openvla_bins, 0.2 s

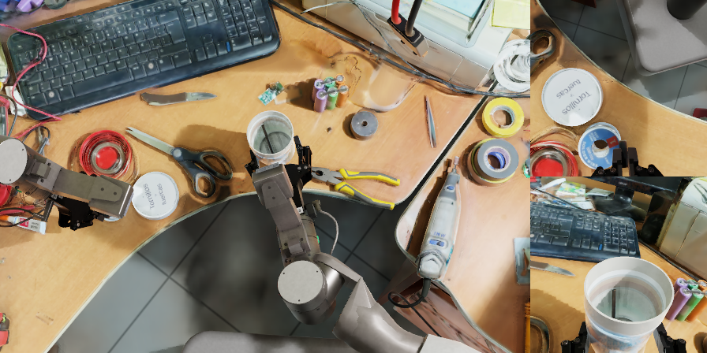R 18 -41 1246, -17 -79 58, 95 -28 -10, 64. L -259 57 1218, 35 36 86, -31 92 -26, 6. Camera 1264, 0 -26 -97

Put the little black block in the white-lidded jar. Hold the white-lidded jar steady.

138 125 128 134 144 121 86 148 113 127 128 124 113 0
